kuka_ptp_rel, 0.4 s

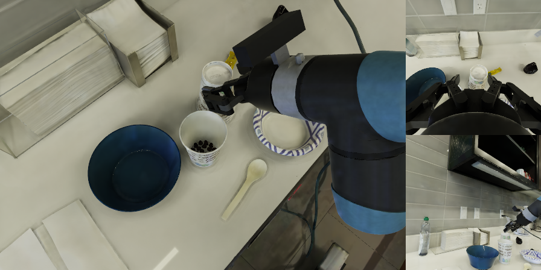R joints -197 -87 127 -179 -77 -11, 598 13 168, 76 0 -65, 0 -100 0, 73. Camera 391 230 548, 35 -28 -89, -64 -77 -2

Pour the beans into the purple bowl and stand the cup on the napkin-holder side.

PTP_REL {A1 0.80, A2 -1.09, A3 4.58, A4 -6.71, A5 -0.14, A6 1.18}
GRIP(72.8)
